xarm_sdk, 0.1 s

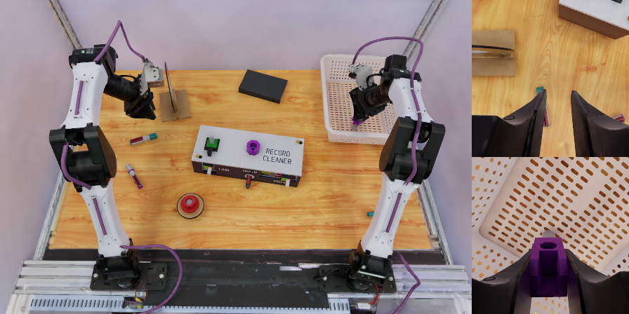R 508 -382 79, 41 26 -87, 53 -85 0, 30. L 431 265 187, 14 -69 -72, -98 -20 1, 27. Camera -171 17 974, 50 1 -87, 1 -100 0
right.set_servo_cartesian([508.2, -381.8, 79.3, -179.9, -29.0, 32.1])
right.set_gripper_position(300)
left.set_servo_cartesian([430.9, 264.6, 187.5, 179.3, -44.3, -77.8])
left.set_gripper_position(269)

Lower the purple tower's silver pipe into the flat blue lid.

right.set_servo_cartesian([512.3, -381.8, 78.2, -180.1, -29.7, 32.2])
right.set_gripper_position(0)
left.set_servo_cartesian([430.8, 264.6, 187.5, 179.3, -44.3, -77.8])
left.set_gripper_position(278)
